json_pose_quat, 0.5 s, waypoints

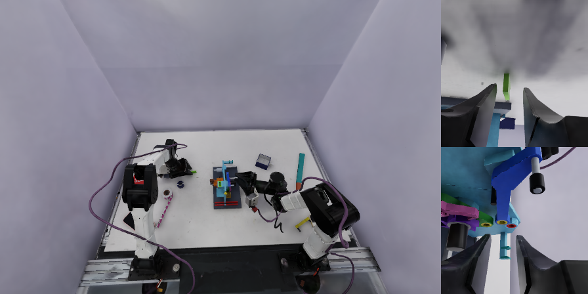R 335 -52 134, 24 97 -8, 32 0 95, 30. L 445 199 23, 6 -26 -96, 98 19 1, 33. Camera -55 41 878, 62 -2 -79, -4 -100 0
{"right": {"position": [0.335, -0.052, 0.134], "rotation": [0.026, -0.202, -0.705, -0.679], "gripper": 0.030}, "left": {"position": [0.445, 0.199, 0.023], "rotation": [0.107, 0.629, 0.765, -0.084], "gripper": 0.033}}

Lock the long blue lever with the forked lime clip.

{"right": {"position": [0.335, -0.051, 0.134], "rotation": [0.024, -0.204, -0.704, -0.679], "gripper": 0.029}, "left": {"position": [0.441, 0.199, 0.016], "rotation": [0.107, 0.630, 0.765, -0.085]}}
